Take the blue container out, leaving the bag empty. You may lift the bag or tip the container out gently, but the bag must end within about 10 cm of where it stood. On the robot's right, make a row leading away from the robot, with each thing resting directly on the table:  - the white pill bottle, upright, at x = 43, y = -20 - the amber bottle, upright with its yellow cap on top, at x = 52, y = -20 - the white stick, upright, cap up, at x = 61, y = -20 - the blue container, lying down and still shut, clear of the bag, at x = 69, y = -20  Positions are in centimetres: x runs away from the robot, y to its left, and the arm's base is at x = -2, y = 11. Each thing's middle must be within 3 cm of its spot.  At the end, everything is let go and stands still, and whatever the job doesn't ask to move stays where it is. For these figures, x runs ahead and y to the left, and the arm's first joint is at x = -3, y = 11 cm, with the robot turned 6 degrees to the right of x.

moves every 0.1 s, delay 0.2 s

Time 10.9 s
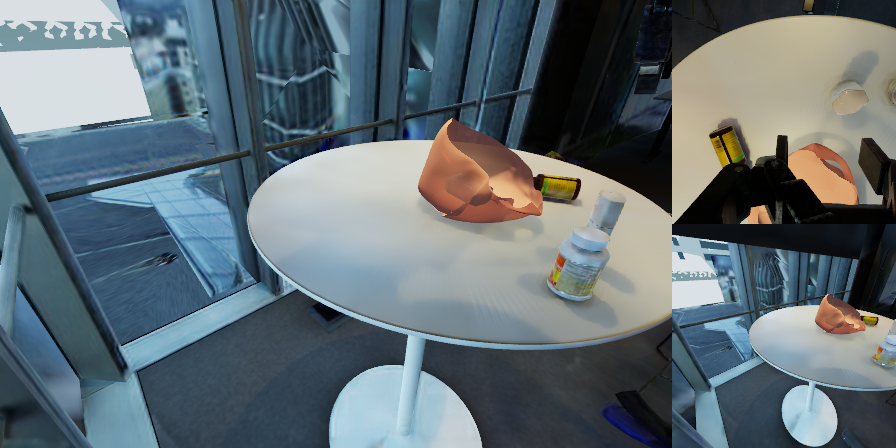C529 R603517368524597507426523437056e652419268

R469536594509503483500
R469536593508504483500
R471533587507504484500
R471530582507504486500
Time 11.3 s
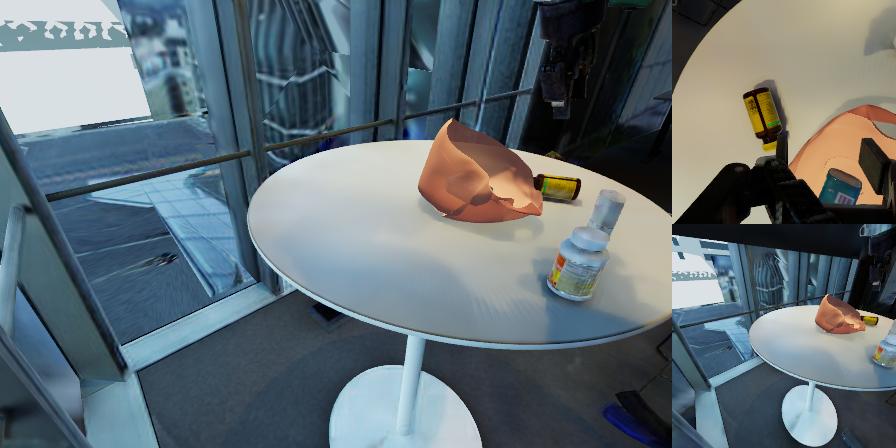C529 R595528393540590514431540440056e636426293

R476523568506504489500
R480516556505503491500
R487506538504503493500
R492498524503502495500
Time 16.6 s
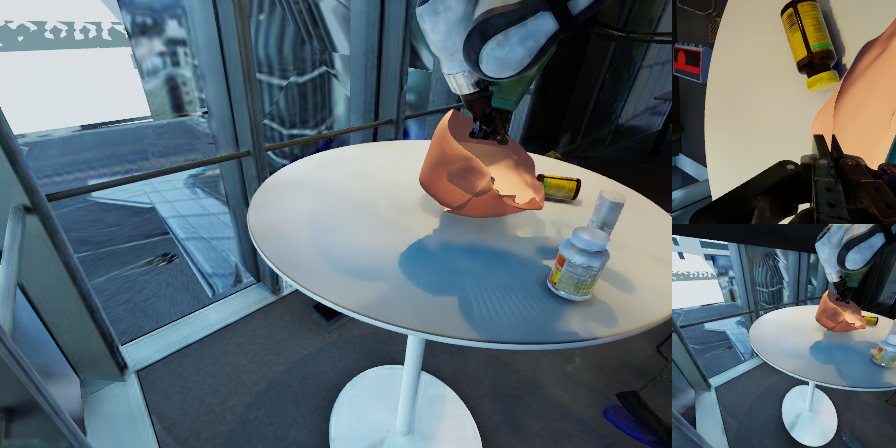C529 R589547423560574531441567454004e616449316

R498461480533502482496
R502469484531501491496
R506478488528499500496
R514488493523496512496
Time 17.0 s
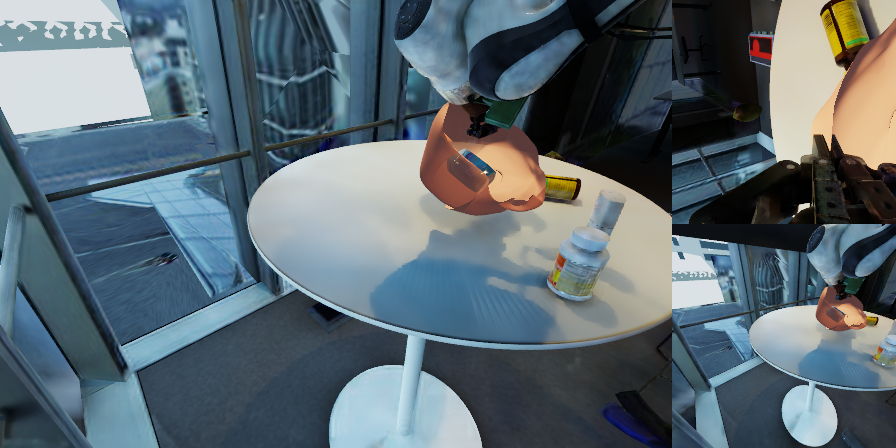C529 R586538417570551550454586477004e611445308

R520495497519493521496
R523499501512491526496
R523501501507490529496
R520502503499490530496
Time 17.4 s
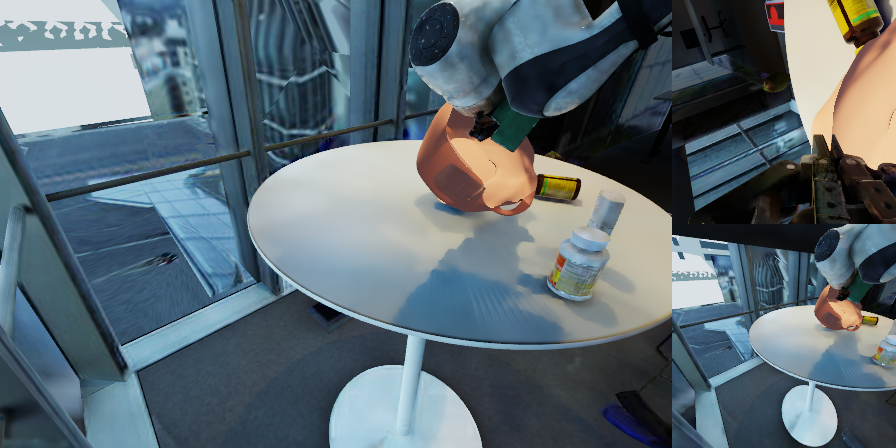C529 R586537416562545564446584494004e614440303

R517503505494490530496
R513505508489490529496
R509508510486490528496
R506510510484491522496
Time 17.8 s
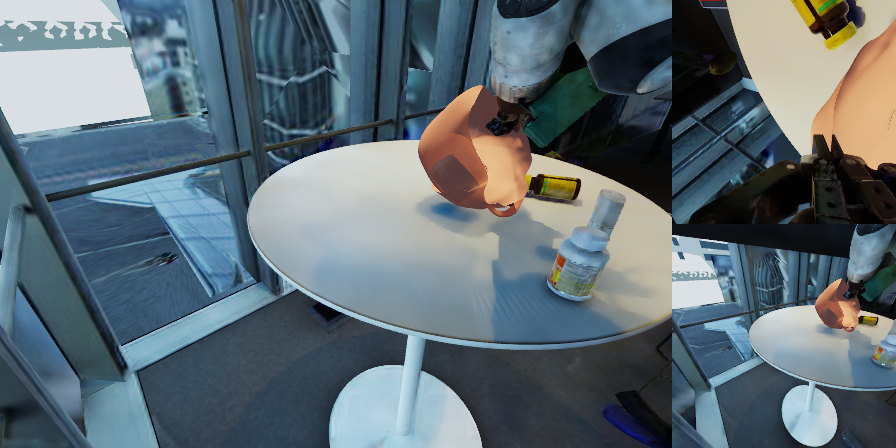C529 R591540417542560568426566487004e625432299

R503512509483492517496
R499513508481495504496
R495516507479497493496
R490518507478498483496
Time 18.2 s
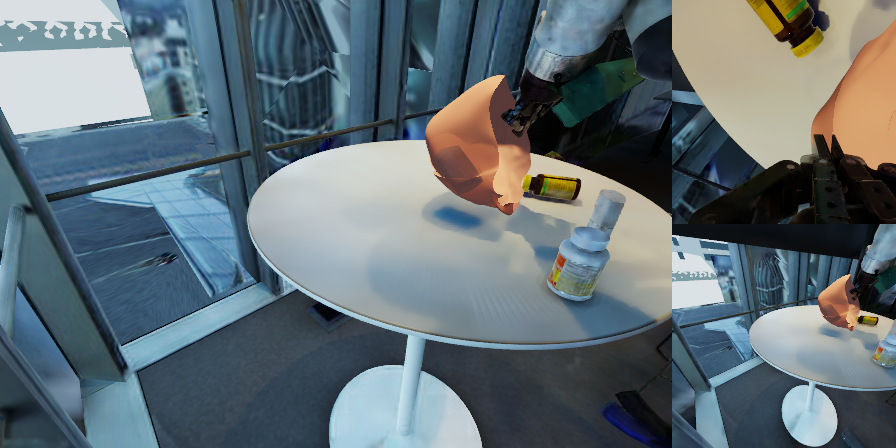C529 R594543419517578561413541471004e635429300

R488521510477498477496
R487521513480499477496
R488520516482500478496
R490520516487500483496
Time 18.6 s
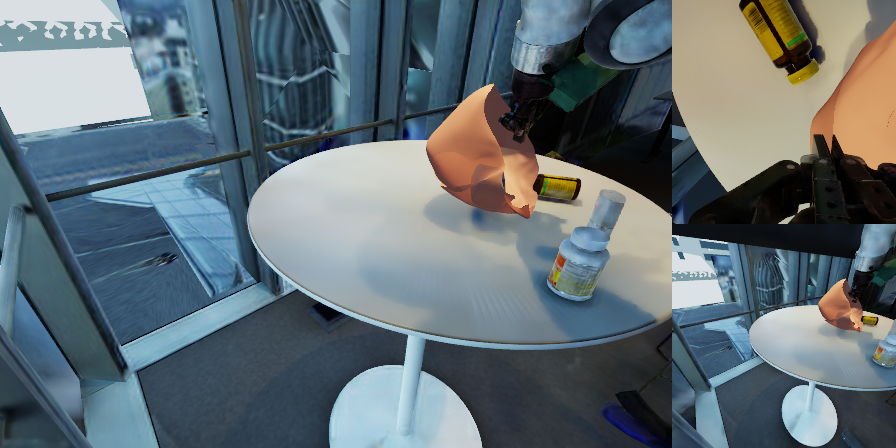C529 R594547418527587542420544459004e632432305

R491519515490501487496
R493514512493501492496
R495508510495501495496
R496503507497501497540
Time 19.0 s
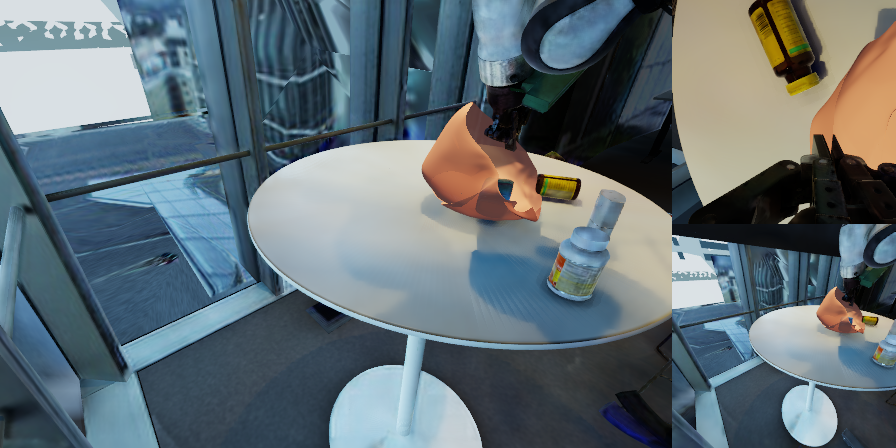C529 R593551420540586532427551453004e626439311

R497500505497501498540
R497500504497501498540
R498501503497501498540
R497503503498501499535
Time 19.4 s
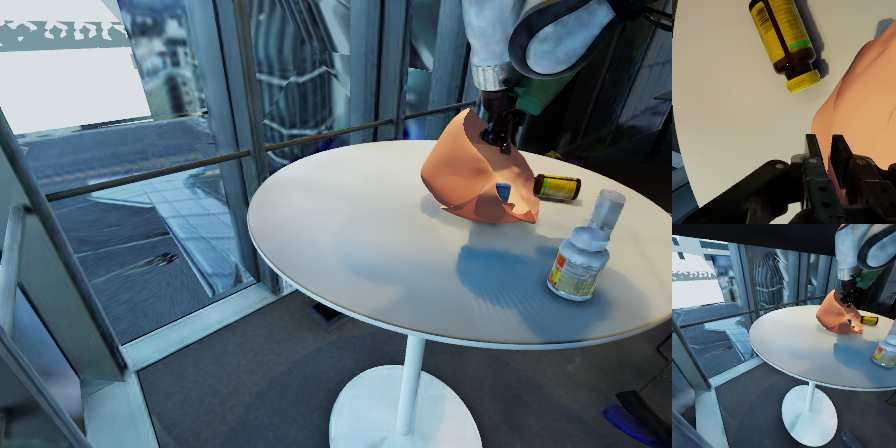C529 R592553421542586530429552452020e624441314

R497504503499501499525
R499503502500500499515
R500501502500500499505
hold
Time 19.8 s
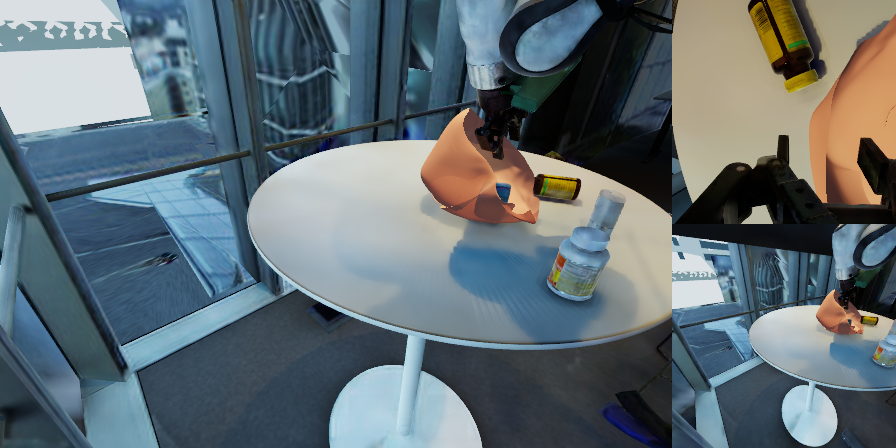C529 R591553421543586528429551452054e623442314

R502498500
R502498500
hold
hold
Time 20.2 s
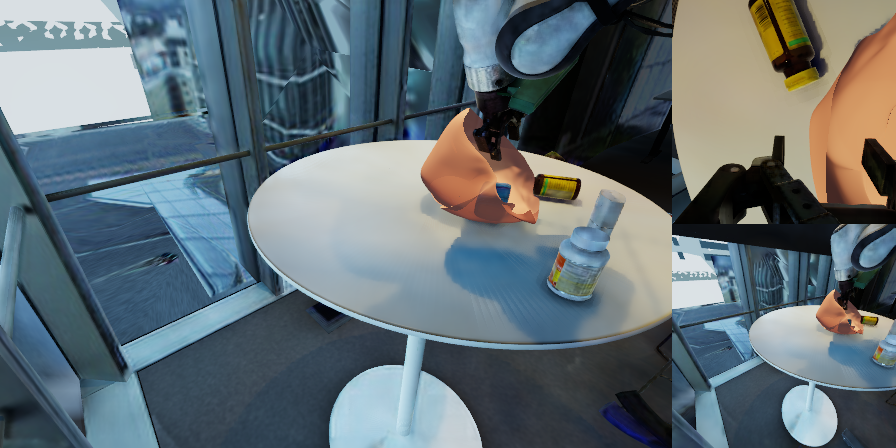C529 R591553422544585528429552452060e622443315

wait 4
R495489495
R490479491
R481461485499505502500
R475448480498509504500
R472445478496520509500
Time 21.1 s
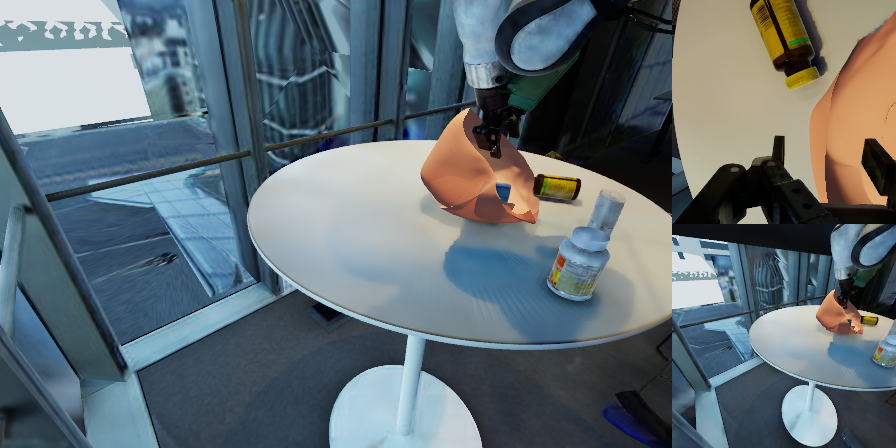C529 R590551421544586528429552452060e622443314

R473449478495528513500
R478465480495535516518
R483479483496539517518
R490499486498541517516
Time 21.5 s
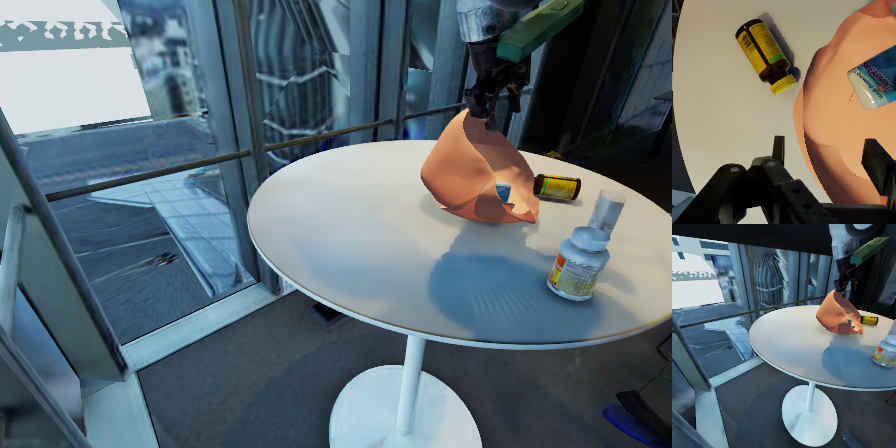C529 R582535414539591515417542464061e622440310

R497513489499542517506
R503524491501542517500
R507531492503542518500
R510535493505540517500
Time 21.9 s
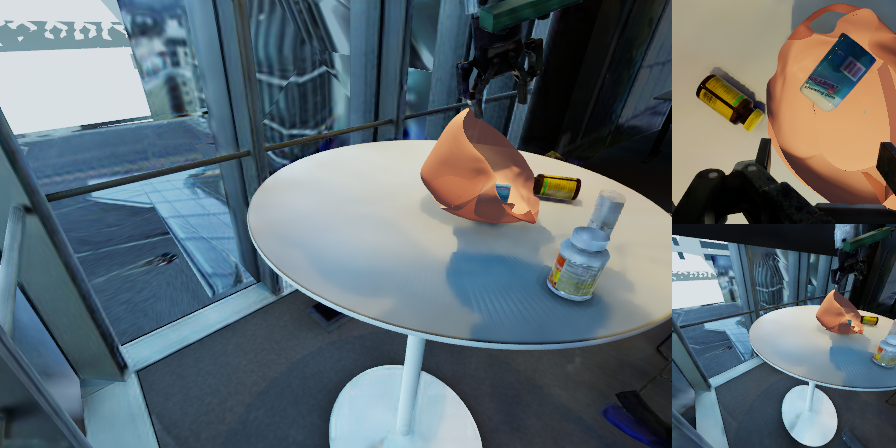C529 R577533409525597499403525498078e624439311

R513535491506538515500
R514530489506532512500
R513526489506526509500
R510516490504517505500
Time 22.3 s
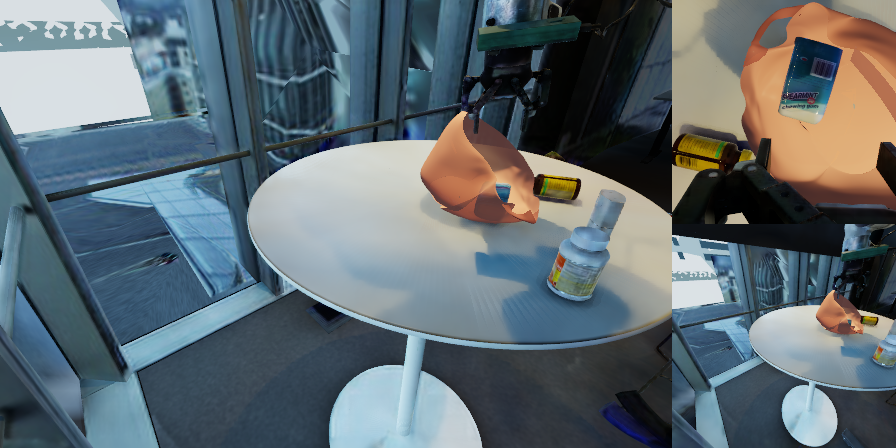C529 R579543408507600496406508534078e628438311

R507508491503511503500
R504501494502507502500
R503499496502505501500
R503499498502504501500
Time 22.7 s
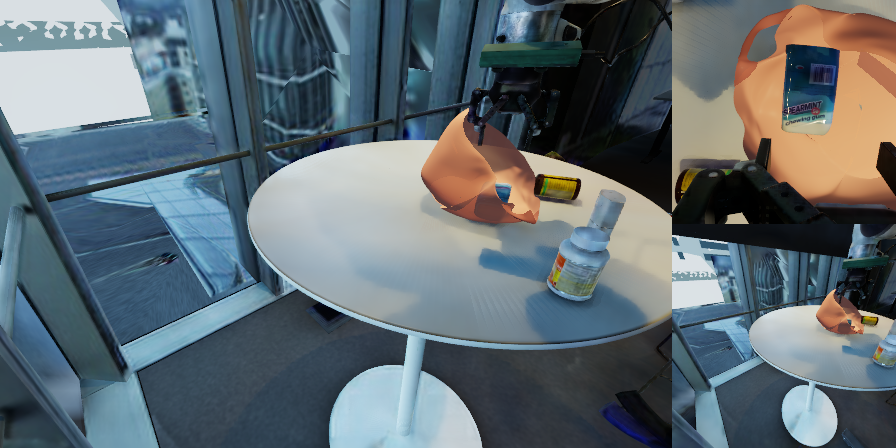C529 R581548406501600498412502548078e630436309

R503500498502504501500
R503501498501503501500
R503501498
R501500499
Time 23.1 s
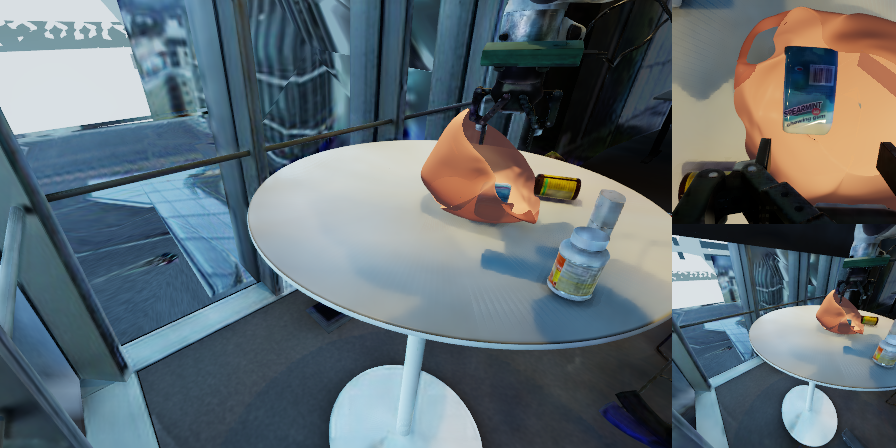C529 R581548406500600500413501550078e631435308

hold
hold
hold
hold
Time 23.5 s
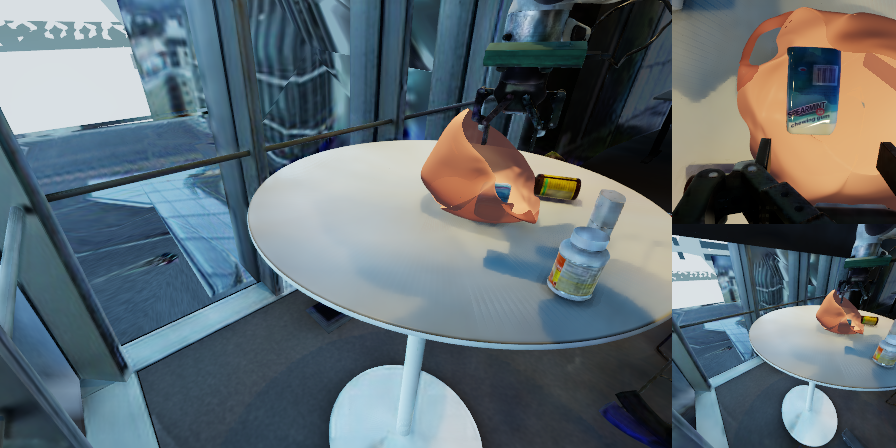C529 R582548405500600500414500551078e631434308

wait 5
R499515503
R498529504
R498552505
R498571505500499499500
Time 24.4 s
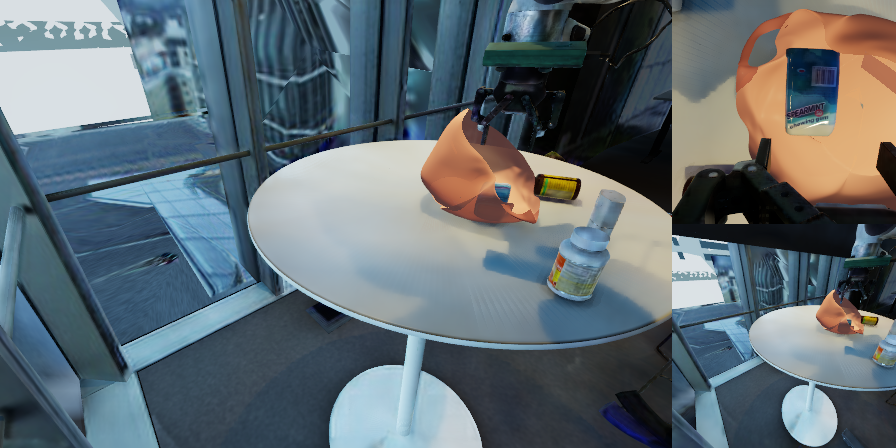C529 R581549405500600500414500551078e631435308

R498572504
R498565504
R498546504
R497530504
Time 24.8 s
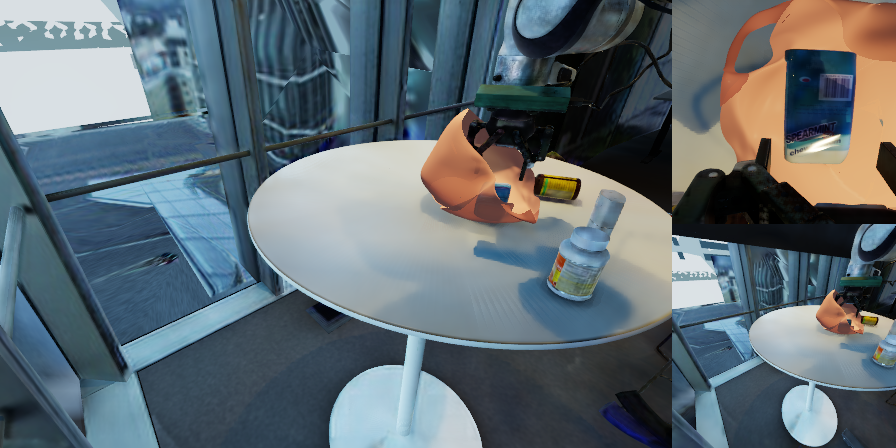C529 R581566406500600500414500551078e628440314

R497514504500500500460
R497505504500500500460
R497502504500500500460
R497502504500500500460
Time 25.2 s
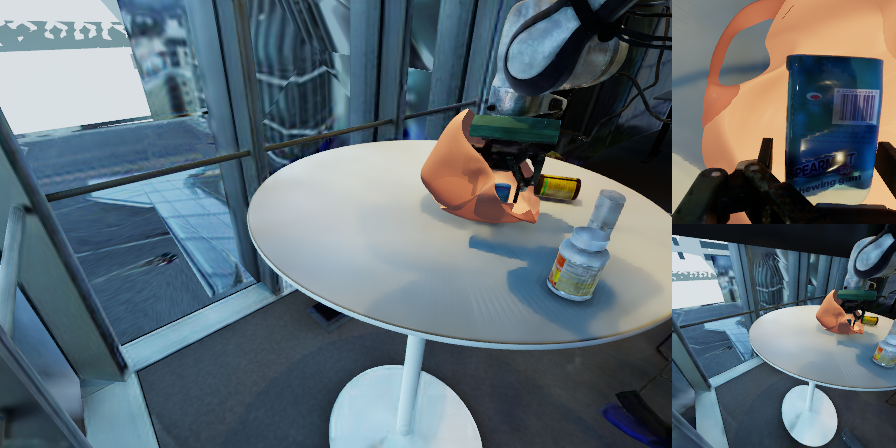C529 R582575405501600500414501551076e626444318

R497502504500500500460
R497502504500500500460
R497497503500500500460
R498491502
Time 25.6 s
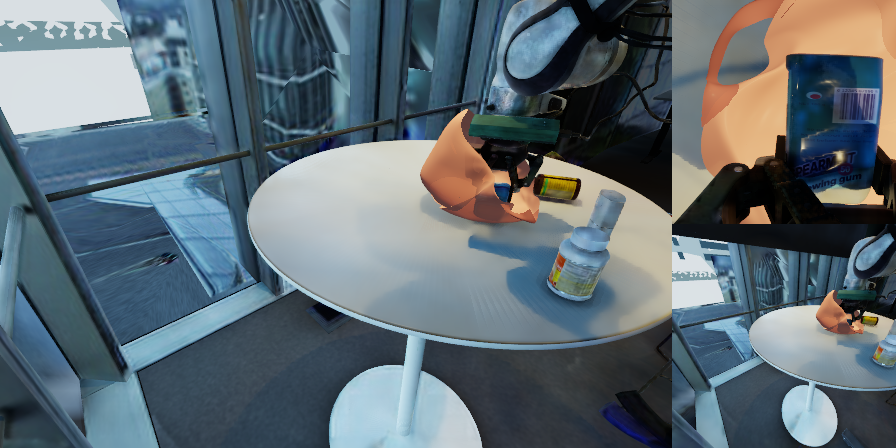C529 R581575406501600500414501551056e626444318

R499479500
R500468498
R502464496
R503462494
